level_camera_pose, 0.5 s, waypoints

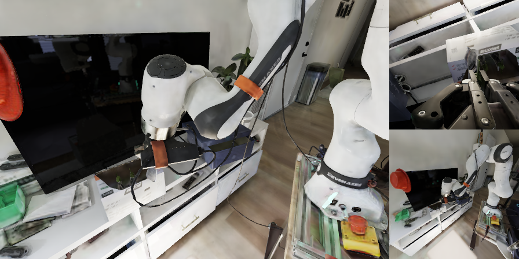R -115 401 441, -22 93 29, -92 -10 -39, 11. Camera 682, 2 53 85, 100 -3 0
R471600360478593529408490461011

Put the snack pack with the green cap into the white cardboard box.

R455594372478592533408492461000
